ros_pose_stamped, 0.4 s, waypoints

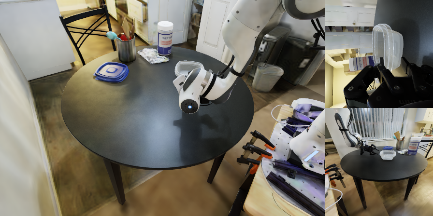R 609 -82 66, 45 -85 -28, -14 24 -96, 44. Camera 242 696 641, 42 -60 -69, -80 -60 3
pose: {position: {x: 0.6090, y: -0.0816, z: 0.0660}, orientation: {x: -0.198, y: 0.776, z: -0.582, w: 0.141}}
gripper: {position: 0.0437}

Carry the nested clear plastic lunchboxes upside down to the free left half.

pose: {position: {x: 0.6282, y: -0.1162, z: 0.0610}, orientation: {x: -0.193, y: 0.770, z: -0.590, w: 0.148}}
gripper: {position: 0.0441}
